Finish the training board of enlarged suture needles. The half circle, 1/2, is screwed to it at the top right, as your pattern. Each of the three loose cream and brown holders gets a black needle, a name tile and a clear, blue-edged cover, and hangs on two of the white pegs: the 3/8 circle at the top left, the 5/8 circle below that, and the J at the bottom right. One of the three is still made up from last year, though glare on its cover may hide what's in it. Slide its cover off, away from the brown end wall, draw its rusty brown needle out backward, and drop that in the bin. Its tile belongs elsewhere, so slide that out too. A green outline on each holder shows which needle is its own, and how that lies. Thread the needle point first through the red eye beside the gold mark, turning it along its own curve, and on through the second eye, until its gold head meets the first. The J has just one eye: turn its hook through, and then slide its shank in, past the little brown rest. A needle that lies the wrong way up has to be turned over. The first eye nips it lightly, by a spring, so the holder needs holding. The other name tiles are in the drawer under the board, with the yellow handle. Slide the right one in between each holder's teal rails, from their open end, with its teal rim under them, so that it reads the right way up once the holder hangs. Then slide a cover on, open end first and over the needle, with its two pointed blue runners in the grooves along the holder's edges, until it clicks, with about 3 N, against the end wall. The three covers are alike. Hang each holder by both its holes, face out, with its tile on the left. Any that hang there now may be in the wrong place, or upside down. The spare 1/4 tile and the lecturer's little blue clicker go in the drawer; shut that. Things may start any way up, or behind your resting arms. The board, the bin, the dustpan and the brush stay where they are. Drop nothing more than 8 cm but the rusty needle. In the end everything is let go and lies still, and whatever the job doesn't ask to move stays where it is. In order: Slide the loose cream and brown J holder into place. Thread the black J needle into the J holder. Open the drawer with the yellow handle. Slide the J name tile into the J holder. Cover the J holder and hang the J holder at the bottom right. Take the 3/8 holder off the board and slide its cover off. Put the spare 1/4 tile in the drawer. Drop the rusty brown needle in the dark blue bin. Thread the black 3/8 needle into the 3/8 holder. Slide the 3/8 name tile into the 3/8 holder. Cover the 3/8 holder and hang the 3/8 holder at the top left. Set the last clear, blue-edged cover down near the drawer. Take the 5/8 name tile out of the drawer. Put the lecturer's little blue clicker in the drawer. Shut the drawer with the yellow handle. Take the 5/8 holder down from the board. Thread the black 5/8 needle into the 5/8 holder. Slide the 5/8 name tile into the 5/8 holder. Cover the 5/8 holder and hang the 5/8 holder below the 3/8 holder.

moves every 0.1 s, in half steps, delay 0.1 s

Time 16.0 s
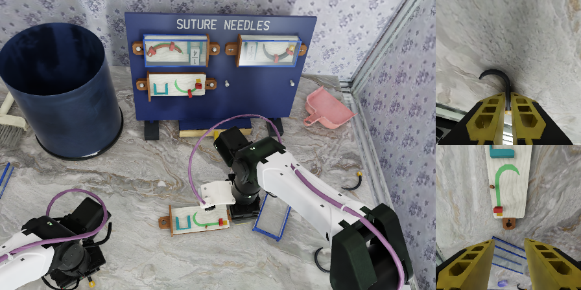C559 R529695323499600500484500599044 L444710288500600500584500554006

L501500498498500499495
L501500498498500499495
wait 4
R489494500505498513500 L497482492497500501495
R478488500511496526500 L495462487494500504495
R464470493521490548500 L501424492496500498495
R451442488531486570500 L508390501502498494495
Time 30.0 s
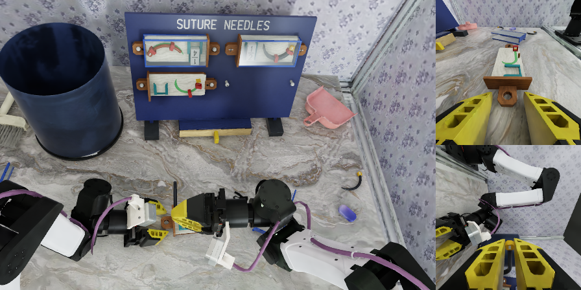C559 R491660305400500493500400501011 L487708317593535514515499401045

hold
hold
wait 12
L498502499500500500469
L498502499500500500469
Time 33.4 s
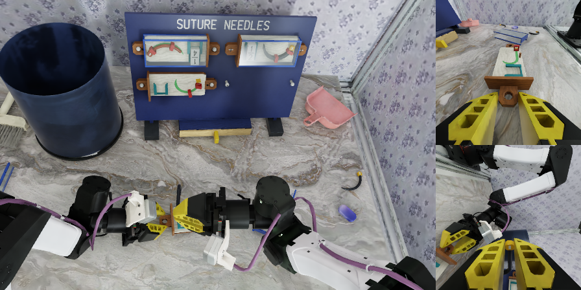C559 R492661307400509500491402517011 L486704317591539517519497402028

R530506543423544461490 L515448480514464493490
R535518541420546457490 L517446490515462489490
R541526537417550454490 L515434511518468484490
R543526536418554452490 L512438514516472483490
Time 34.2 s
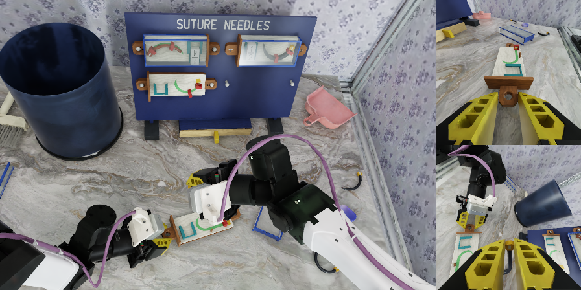C559 R499660321419554523482439577011 L489704309584544532539492408028

R559570521425562436490 L506440518523496486490
R561566519430562434490 L506440518523496486490
R558568516436562431490 L508442517523498488490
R558568512441560429490 L512446514521502487490
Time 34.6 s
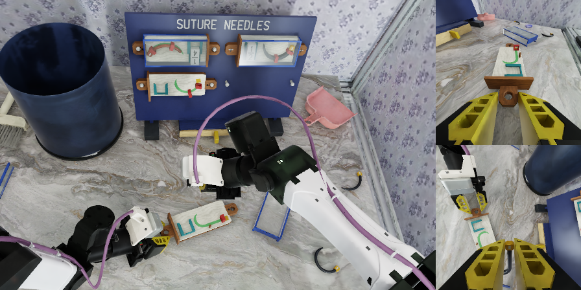C559 R505670330447582521495472596011 L488703310583543536542494410028

R555572508447558430490 L511460509515502489490
R556572506453554432490 L508476506509504493490
R549568503462546441490 L506488501506504496490
R541562500469540450490 L504494500
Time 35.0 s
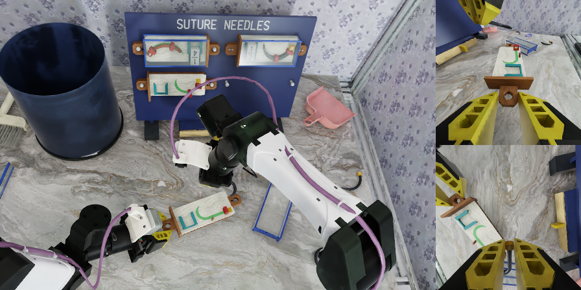C559 R509683338482598510517493598011 L489697312584536539543499410028

R532554492478530465490 L503498497
R521550487484522476490 L503500497
R517538481487514484490 L502502496
R514534478489510489490 L502504496
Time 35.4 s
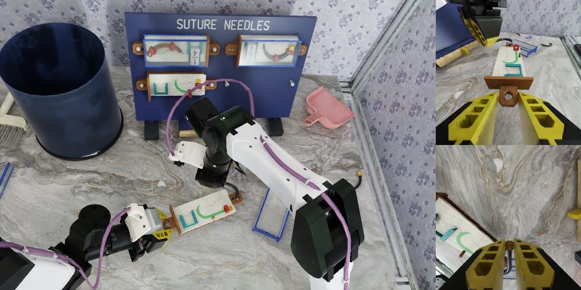C559 R512691339495600505528497596011 L489696312585535540542500409028

R512526477491506492490 L502504496
R509520480492504492490 L501504498
R503508488493502495490 L500504500
R502506490495502496490 L500504500
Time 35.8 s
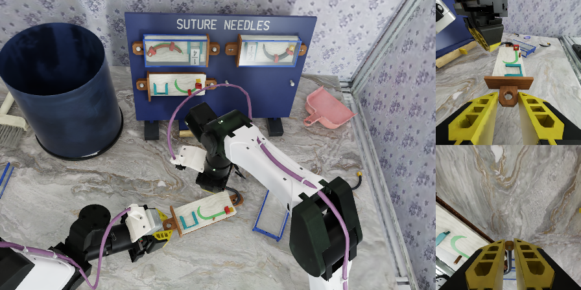C559 R513694338498600503530498595011 L489696312585535539541499409028

R503506488495502496490 L500504500
R503506488495502496490 L499504502
R503506488495502496490 L499504502
R505506489495502496490 L499504502
R506504492495500496490 L500504500
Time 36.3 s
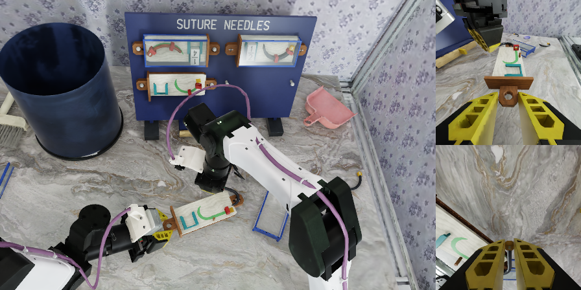C559 R513694337498600503531498595011 L489696311586535538541500409028

R506502492494500498490
R506502492
R503500493
R502498494
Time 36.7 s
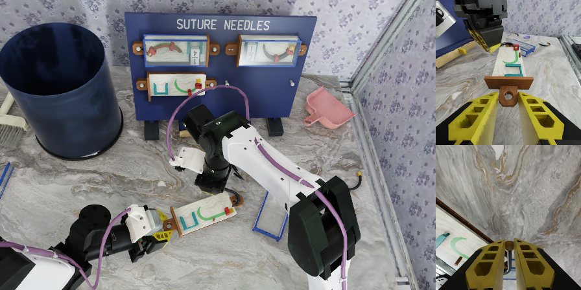C559 R513695337499600501531499595011 L489696311586535538541500409028

R502498496
hold
hold
R498496504
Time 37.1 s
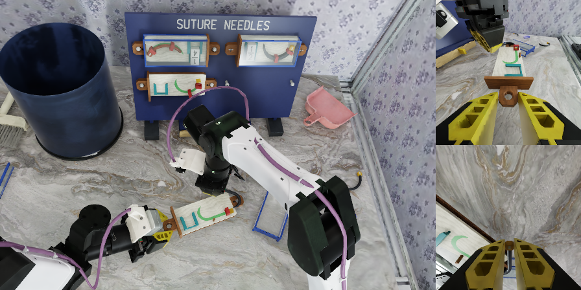C559 R514695336500600500531500595011 L489696311586535538541500409028

R498496504
R498498504
R498498504
R498496504
R498496504
R498498504
R498498504
R498498504
R494496498
R490496493500502500490
R487496490
R486496487500506500490
R488500486
R494500489
R498500490
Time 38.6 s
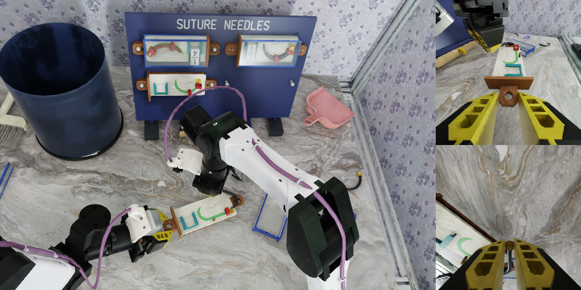C559 R512694336500600501532499595011 L489696311586535538541500409028

R499500491
R499500491
R499500493
R501500494
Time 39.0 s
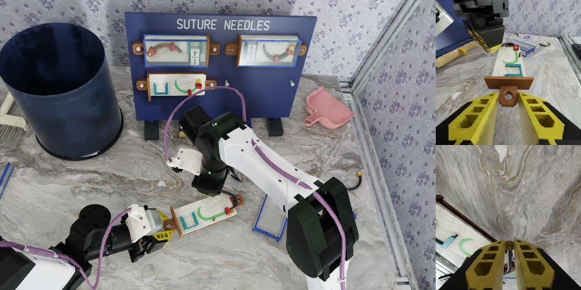C559 R512694335500600501533499594011 L489696311586535538541500409028

R502500494
R503500497
R503500497
R503500497
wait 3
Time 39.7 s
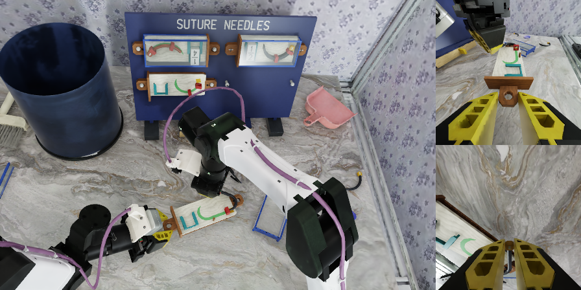C559 R512695335500600500533500594011 L489696311586535538541500409028

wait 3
R499498497
R498498495
R498496495
R496494498
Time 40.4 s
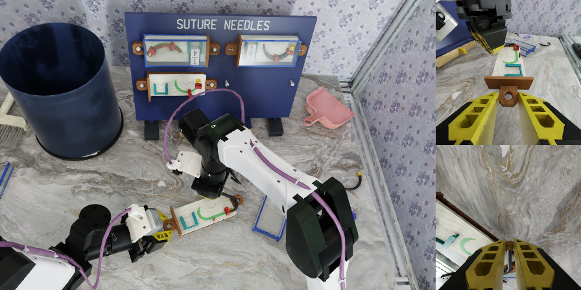C559 R512695334501600499533501594011 L489697311585535538541500409028

R495492502
R497490503
R497490503
R497490503
R497492503
R497492503
R497492503
R497494503
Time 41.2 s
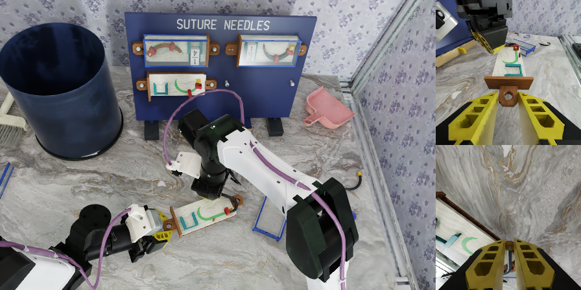C559 R512695333501600499533500594011 L489697311585535538541499409028

R498498504
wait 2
R498498506
R496498509501500503490
R496498509
R496498509
R496498509
R496498509
R497498507
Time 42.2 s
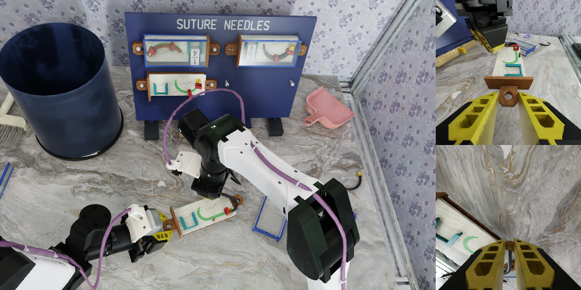C559 R512694334501600500533500594011 L489697311585535538541499409028

R498500506
R498502504
R499504502
R499504502
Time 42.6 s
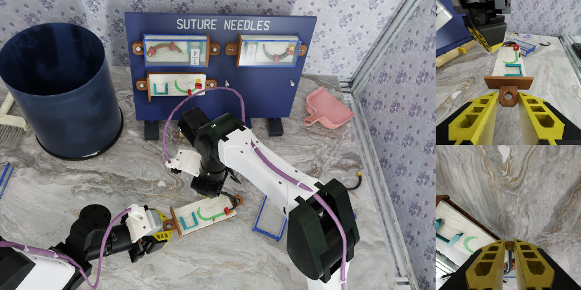C559 R511694334500600501533499594011 L489697311585535538541499409028

R500506500
R498506499
R498506499
R498506499
R498506499
R498506499
R498506499
R500506500
R500504500
R500504500
R500504500
R500504500
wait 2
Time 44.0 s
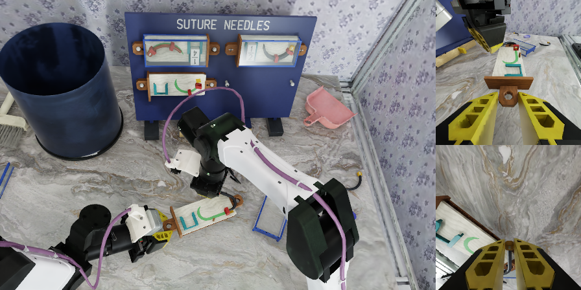C559 R511694334500600500533500594011 L489697311585535538541499409028

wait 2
R494502498
R491506496
R485506494
R483506493
R478502491500500500490
R476498490
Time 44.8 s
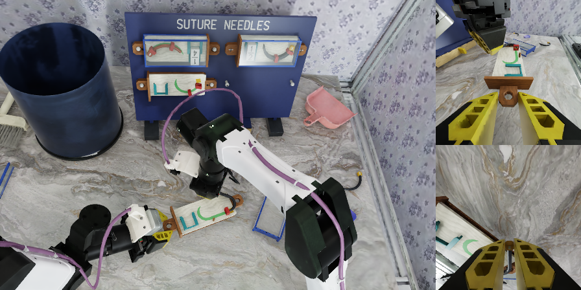C559 R510695334500600500532500595011 L489697311585535538541500409028

R487496499500514500490
R503496503500528500490
R515498511498546499490
R523498516497560501490
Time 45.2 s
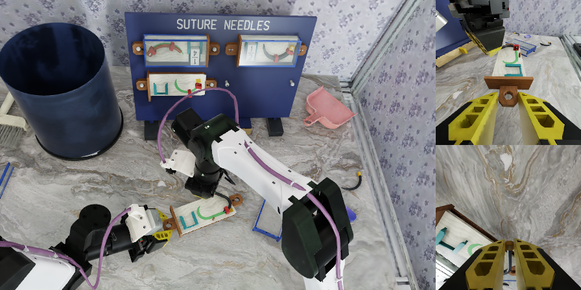C559 R508695334499600500537500593011 L489697312585535539542500409028

R529498519497572501490
R535498519497580501490
R538498514498582499490
R537498509498584499490
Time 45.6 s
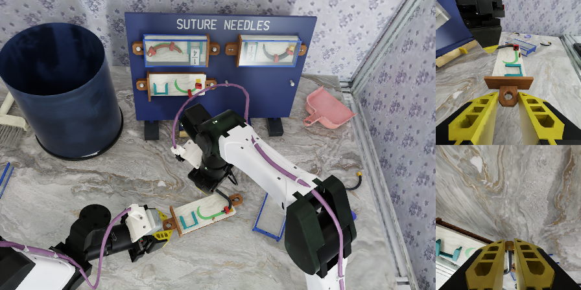C559 R512695337499600500563500577011 L489697312585535539542500409028

R540498504498586499490
R541498500500588500490
R540496493500588500490
R539490490502588501490 L502496501
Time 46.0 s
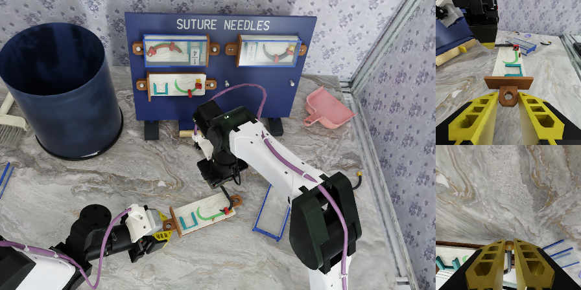C559 R519697339500600498590500543011 L489698311585537538541499409028

R535482489506588502490 L503490503
R531478487507588503490 L503490503
R531480483507588503490 L503490503
R532480481506588502490 L502490505
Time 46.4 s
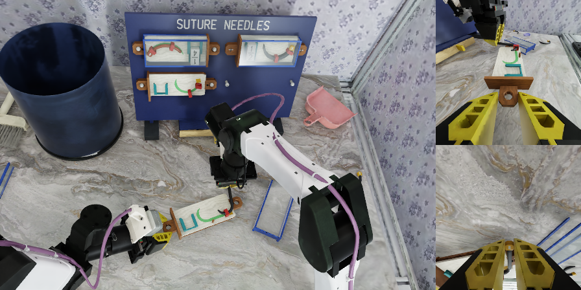C559 R524697338500600498600500510011 L489698311585537537541498409028

R534482477506588502490 L500492504
R532482475506588502490 L500492504
R530484471506588502490 L501492503
R527484468504588502490 L501494503
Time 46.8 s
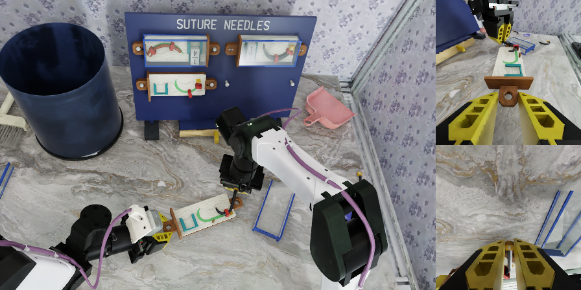C559 R529696336500600499596500470011 L489698311585536537541498409028

R524486464504588502490 L500494504
R522488464504588502490 L500494504
R518488462504588502490 L500496504
R516490461502586501490 L501496503
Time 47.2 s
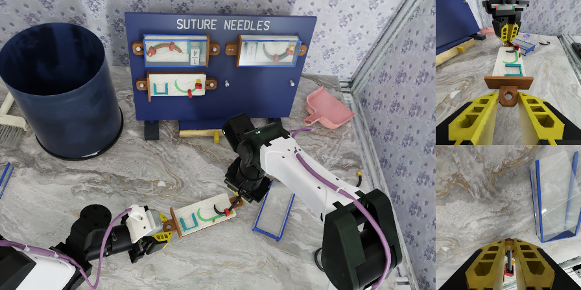C559 R532696331500600500577500436011 L489697311585536538541499409028

R512490466503578499490
R509490469503570499490
R499492471504552500490
R491492475504536500490
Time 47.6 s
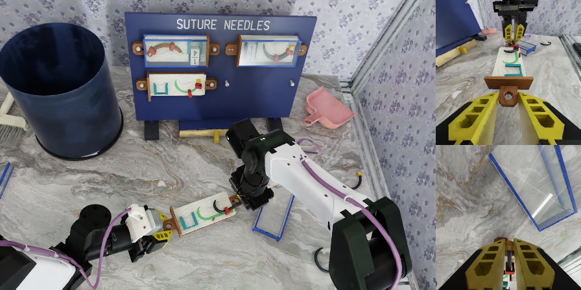C559 R534696327500600499547499412011 L489697312585536539542500409028

R490490478504522500490
R494492484504514500490
R499490487504508500490
R501492487504506500490
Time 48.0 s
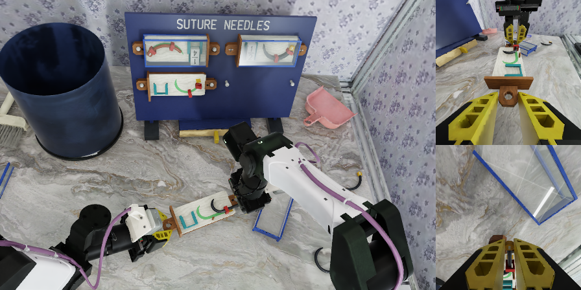C559 R532696326500600499540499408011 L489697312585536539542500409028

R501492487504504500490
R501492487 L502500496
R500492489
R501494492
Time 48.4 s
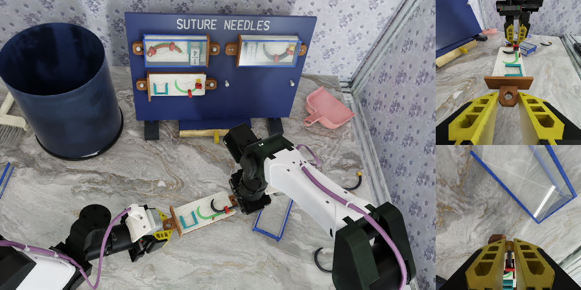C559 R532695326499600501539501408011 L489697312585535539542500409028

R502496496
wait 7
L498504499
L498504499
hold
hold
L498504499
L498504499
hold
L499504497
L499504497
R492500494
R482500490
R473500486
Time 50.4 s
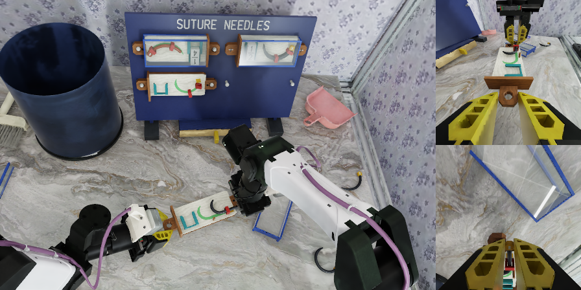C559 R532695325500600501539501408011 L489696312586535538541500409028

R471502486
R474502489
R477502492498506499490
R484502497498506499490
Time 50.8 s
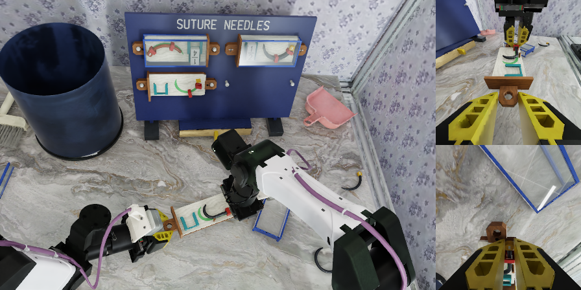C559 R527695322500600502541502409011 L489696311586535537540499408028

R490502502498506499490
R494502504 L497502503
R494502504 L497502501
R494502504
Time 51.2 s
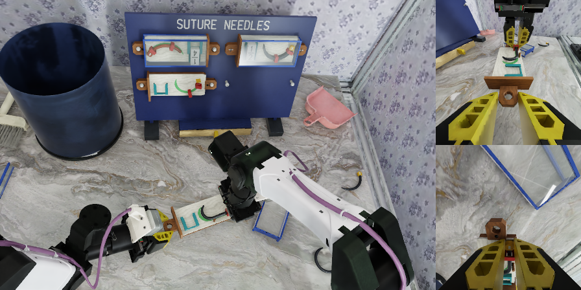C559 R527695321500600502540502408011 L490696311586535537540499408028

R494502504
R494502504 L497504503
R494504504 L497506503
R495506502 L497506501
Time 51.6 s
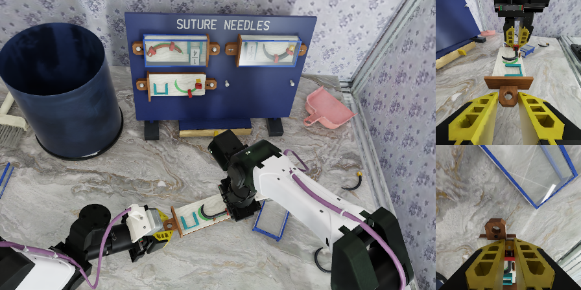C559 R526694322501600502539501408011 L489696311586534538540500408028

R496506500 L498506499
R496504500 L498506499
R496504500 L498504499
hold
